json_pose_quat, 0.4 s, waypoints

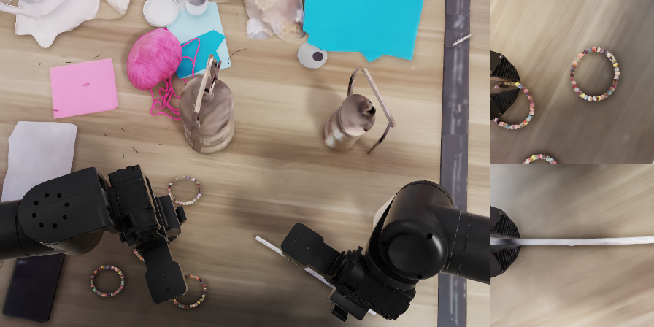R 242 -183 14, 0 0 -100, 90 -44 0, 7. L 296 133 14, 0 0 -100, -45 89 0, 8. Camera 147 -30 974, 29 4 -96, 13 -99 0
{"right": {"position": [0.242, -0.183, 0.014], "rotation": [0.001, 0.848, 0.529, 0.002], "gripper": 0.007}, "left": {"position": [0.296, 0.133, 0.014], "rotation": [0.002, -0.232, 0.973, 0.001], "gripper": 0.008}}

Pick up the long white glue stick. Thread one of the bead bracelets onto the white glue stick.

{"right": {"position": [0.244, -0.182, 0.021], "rotation": [-0.008, 0.846, 0.533, 0.018], "gripper": 0.000}, "left": {"position": [0.295, 0.134, 0.020], "rotation": [-0.002, -0.233, 0.973, -0.011], "gripper": 0.000}}
